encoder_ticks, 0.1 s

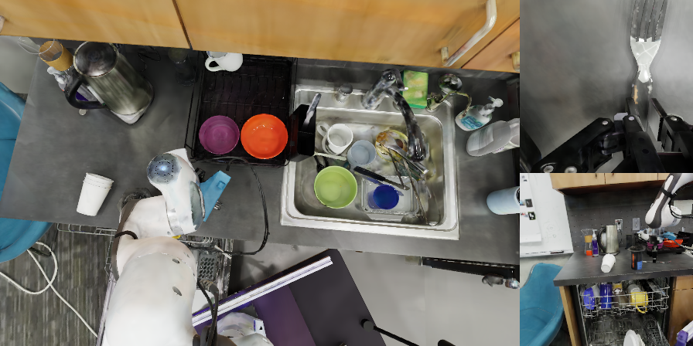R joints 5 3 -13 -147 4 151 -48, 447 -68 147, 0 0 -100, -59 81 0, 17. Camera 230 -193 1123, 19 -8 -98, -42 -91 0
2101,2081,1900,378,2094,3762,1502,17

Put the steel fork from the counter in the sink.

2098,2013,1894,373,2062,3702,1521,0
